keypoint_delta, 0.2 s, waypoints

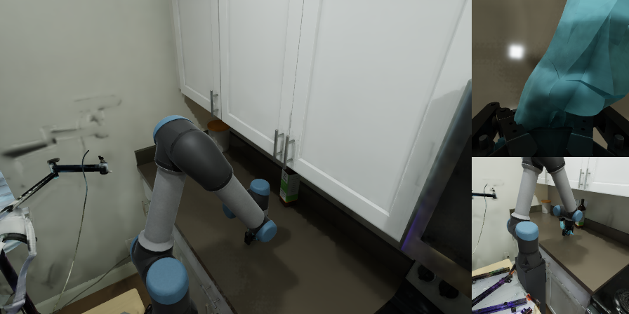R 92 992 913, 0 100 0, 76 0 65, 1. Camera 1054, 0 53 85, 100 0 0

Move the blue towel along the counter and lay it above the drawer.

R501485501504499503497499497
